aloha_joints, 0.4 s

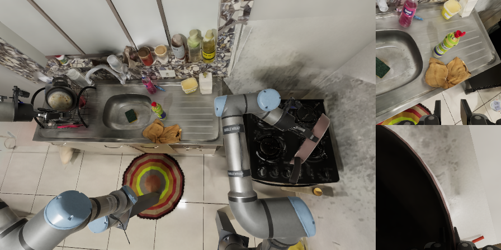R joints -72 -128 -45 -172 37 98, 601 -528 382, -31 -94 -16, -37 -3 93, 10. L joints -33 -90 -72 -122 57 68, 463 556 439, 34 -47 -81, -20 -88 43, 25. Camera 349 -131 1118, 26 16 -95, 24 -97 -10
[-0.578, -1.574, -1.254, -2.132, 0.996, 1.182, 0.29, -1.252, -2.230, -0.786, -3.002, 0.654, 1.703, 0.11]

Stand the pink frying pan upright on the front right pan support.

[-0.578, -1.574, -1.254, -2.132, 0.996, 1.182, 0.29, -1.314, -2.226, -0.652, -2.941, 0.750, 1.739, 0.00]
